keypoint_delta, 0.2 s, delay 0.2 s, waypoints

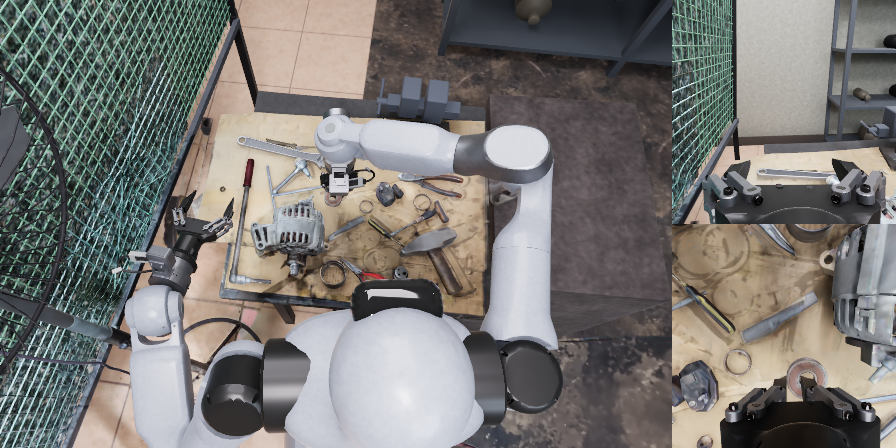R -8 1091 522, -2 100 3, -100 -2 -6, 16. L -288 923 446, 22 26 94, 97 -3 -22, 90. Camera 1161, -1 93 38, 100 1 0

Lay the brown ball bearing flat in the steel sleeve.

R548495464490499505523501499
